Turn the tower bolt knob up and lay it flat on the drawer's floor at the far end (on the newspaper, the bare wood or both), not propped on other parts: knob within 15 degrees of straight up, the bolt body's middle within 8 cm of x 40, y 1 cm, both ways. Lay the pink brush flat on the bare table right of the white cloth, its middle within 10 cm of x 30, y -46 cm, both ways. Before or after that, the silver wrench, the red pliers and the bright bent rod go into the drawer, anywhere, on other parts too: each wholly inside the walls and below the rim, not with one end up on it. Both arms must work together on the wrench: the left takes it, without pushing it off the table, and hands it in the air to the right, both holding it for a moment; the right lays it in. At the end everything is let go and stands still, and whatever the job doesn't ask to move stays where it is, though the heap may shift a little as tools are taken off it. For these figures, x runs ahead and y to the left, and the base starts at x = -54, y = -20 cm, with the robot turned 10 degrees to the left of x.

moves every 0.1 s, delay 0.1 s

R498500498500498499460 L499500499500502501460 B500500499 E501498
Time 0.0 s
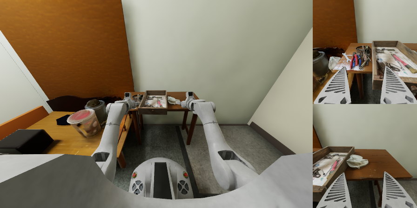C532 R562614441501543590600498500119e552595283 L441614440496543590600501504119e434595283 E500530

R497500495500496497460 L499501497501503502460
R492502489500491493460 L497501493502506505460
R490504484500488491471 L496502490502510508471
R492505481501486489482 L492503486502512510481
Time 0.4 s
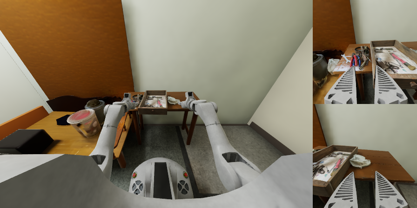C532 R558613437493542590599491512049e558597280 L440614438502541591600507495048e428595279 E500530

R491505479501484488500 L491503485503513511500
R492504479501484487500 L491503484503514512500
R492503479501484486500 L491504483503514512500
R491503479501484487500 L491504484503514512500
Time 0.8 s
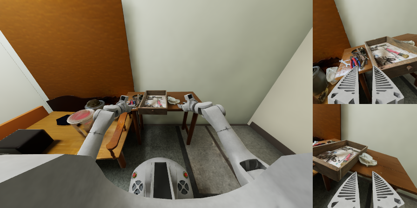C532 R553614429479543588590474534046e573598274 L437615432514538592594523476045e414592271 E500530

R491503479501484487500 L491504484503514512500
R491504479501484487500 L489504484502513512500
R490504479501484487500 L490506483502513512500
R490503479501483487500 L490505484503514512500
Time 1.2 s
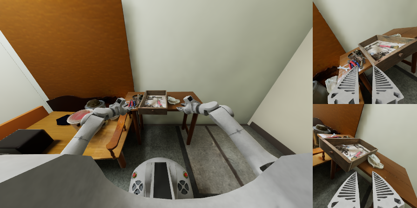C532 R548615421467547582574459553046e587596270 L435615426526537589583539460045e402586265 E500530

R489503480501483487500 L489506484503514512500
R490503480502484487500 L489505484502514512500
R489502480502484487500 L490505484502514512500
R489502479501483487500 L489504484503513512500
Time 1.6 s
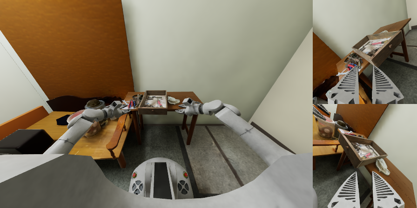C532 R542616412457552574552447567046e598590269 L432616420538538584565553446045e393579262 E500530

R489501480501483487500 L489504484503513511500
R490498482502483487500 L490505484503514511500
R489498482502483488500 L490504485503514512500
R490498482502484488500 L490501486503514512500
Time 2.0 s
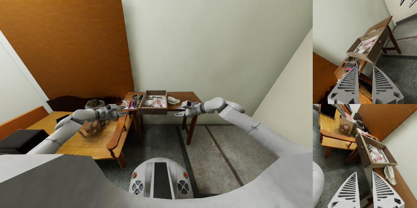C532 R537617404451559564527441576046e605585270 L429618414547541578548563439045e388573261 E500530

R490499482502484487500 L491501486503514512500
R489499482502483487500 L490501486503514512500
R489497483502483488500 L491501486503514511500
R490497483502484488500 L490500487503514511500
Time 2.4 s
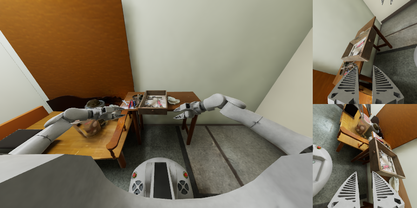C532 R531618394447568551494437578046e610579273 L426619406556547568520572434045e385565265 E500530

R490498483502484488500 L490499487502514512500
R489498483503483488500 L490498487502514512500
R489497483503483488500 L490498487502514511500
R489497483502483488500 L490498488502513511500
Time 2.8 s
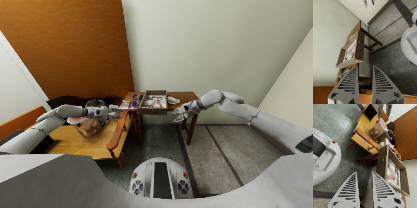C532 R527619386449576540466439572046e611575279 L424621399561555557494575434045e383559272 E500530

R488496483502483488500 L490496489502513512500
R488496484502484488500e502482520 L490497487502514512500
R488497484502484488500e503479521 L490496488502514511500
R491491487504484488500 L490496489502514511500
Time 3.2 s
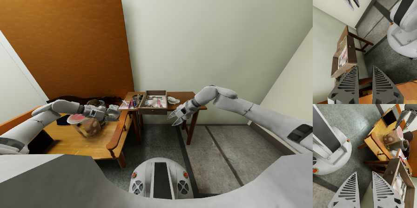C532 R522621377455584528440447560046e610571286 L420622393561565545469572438045e384553280 E500530

R489493485503483489500 L490496489502514511500
R487496483502482489500 L492495489502514511500e503473522
R487497484502483488500e493482524 L492495489502514511500e502471520
R487497484503483488500e496475525 L486491491504513511500
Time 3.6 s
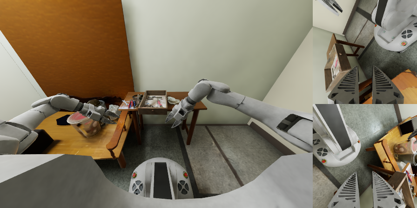C532 R517623367464591519419459542046e607565294 L417624386558574533445566448045e385543288 E500530

R489489489504483489500 L489493491503513510500
R487491487503483489500 L488494489502514511500e499439514
R486492485503483489500 L485486493504515511500e505434519
R486490487503483489500 L484482492505517512500e506439515
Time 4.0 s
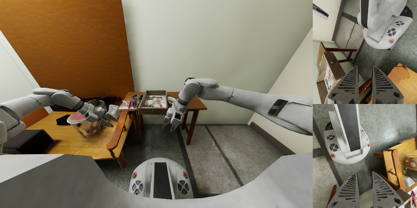C532 R513623359475596514406473520046e604555304 L416628380552582523429557458045e386529293 E500530

R486491487503483489500e485458529 L482481490505519513500e504449507
R487490490503485490500 L484480492505517512500e502461501
R487489493503487492500 L494478501505513508500
R491495490502489493500e484473517 L497490499503509506500
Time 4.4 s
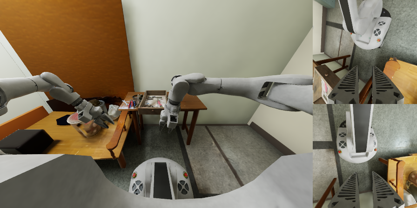C532 R509622354486598512401486501046e600543312 L410625374544588516415547476045e387516295 E500530

R495496495501494496500e491476511 L499496498501505504500
R494494498501495497500 L499499495501504503500
R494496496501494496500 L497500494500505504500
R496499493500494496500 L496500495500505504500e501491500
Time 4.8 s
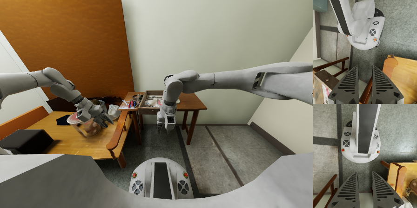C532 R507621351491599512401492491046e595536317 L409624373540591514410541484045e386513294 E500530

R497500493500495496500e491476508 L499498498501504503500
R497501493500495496500e491471508 L499495502502504503500
R493493500502495498500 L497499498501504503500
R495496498501496498500 L499499497501503502500
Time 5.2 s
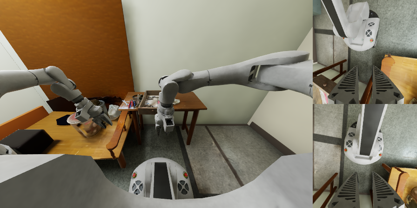C532 R505622348496599512401498483046e591529320 L408624371535593512407536491045e386511294 E500530

R498499497e495486503 L500499499e501492500
Re498487502 Le503492502
R499496502 L503491509
L503495504
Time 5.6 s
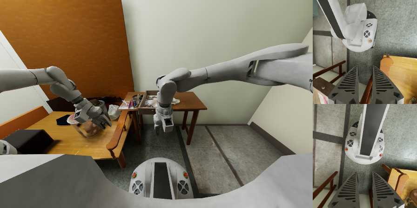C532 R505621348497599512402500481046e589526321 L408624370535593512407536492045e386509294 E500530

hold
hold
hold
hold
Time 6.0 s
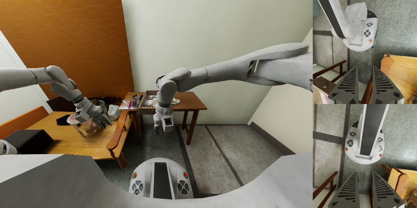C532 R505621347497599512402500481046e589525321 L408624370535593512407536492045e386509294 E500530

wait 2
B505500500
B510499501
B515499502
B518498502
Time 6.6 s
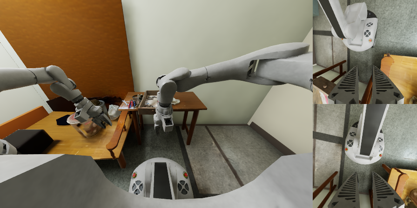C530 R507615351497599512402500481046e591519325 L410618374535593512407536492045e389503297 E500530

B520498502
B521497502
B521497502
B521497502
